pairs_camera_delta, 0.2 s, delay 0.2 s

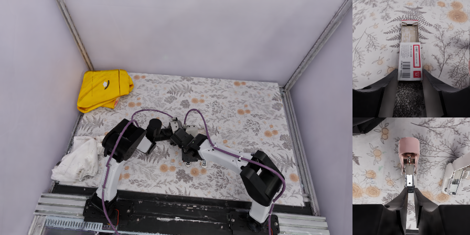R 59 188 983, -2 17 99, 100 -3 3, 12. L 44 89 1080, 94 -10 33, 26 83 -49, 37. Camera 987, 2 -52 -86

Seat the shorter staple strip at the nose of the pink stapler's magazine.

R: position x=+0 y=+0 z=+0 rotation rx=+0.0 ry=+0.0 rz=+0.0 grip=-3 | L: position x=-3 y=-11 z=+8 rotation rx=-0.2 ry=-0.2 rz=-0.1 grip=-2
